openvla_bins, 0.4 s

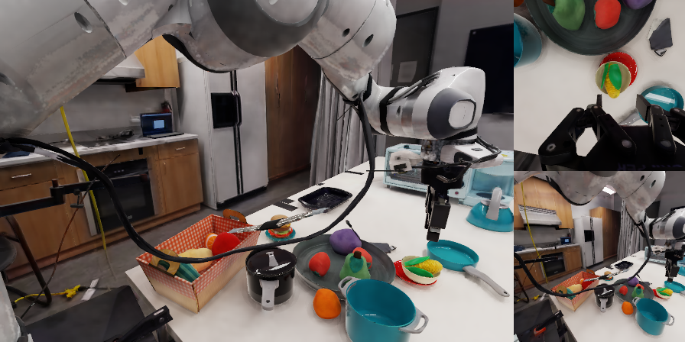R 398 138 581, 3 96 27, 47 -25 84, 56. Camera 433, -3 -96 -26

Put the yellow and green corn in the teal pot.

130 162 136 128 128 128 160
